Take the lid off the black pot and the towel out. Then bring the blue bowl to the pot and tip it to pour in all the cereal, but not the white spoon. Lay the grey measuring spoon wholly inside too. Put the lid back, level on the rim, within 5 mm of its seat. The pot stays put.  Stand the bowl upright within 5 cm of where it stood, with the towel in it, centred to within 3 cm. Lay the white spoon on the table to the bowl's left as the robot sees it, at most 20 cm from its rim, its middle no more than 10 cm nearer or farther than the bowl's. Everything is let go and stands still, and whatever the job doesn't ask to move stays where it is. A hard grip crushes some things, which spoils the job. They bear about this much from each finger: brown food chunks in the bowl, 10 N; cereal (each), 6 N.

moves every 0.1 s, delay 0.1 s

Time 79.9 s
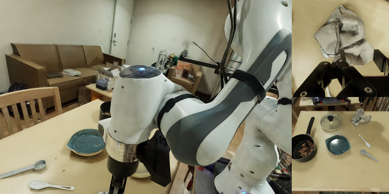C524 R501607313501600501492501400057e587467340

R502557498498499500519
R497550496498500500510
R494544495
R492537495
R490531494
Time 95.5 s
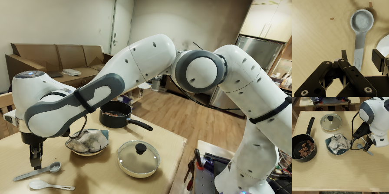C524 R424633352498600502549503413043e535520354

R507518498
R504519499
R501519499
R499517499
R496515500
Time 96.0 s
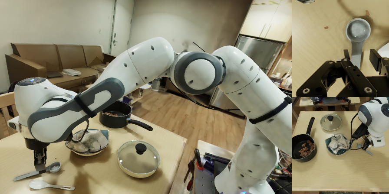C524 R428638352502600502549501413040e535521354

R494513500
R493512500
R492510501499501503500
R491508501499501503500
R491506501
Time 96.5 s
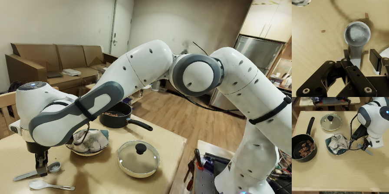C524 R429641351502600501549500413040e535523354

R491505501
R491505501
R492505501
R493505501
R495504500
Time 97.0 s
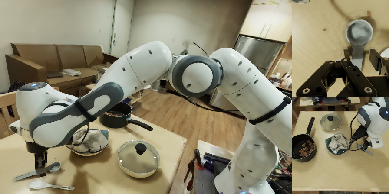C524 R427641352501600501549501413040e535523354

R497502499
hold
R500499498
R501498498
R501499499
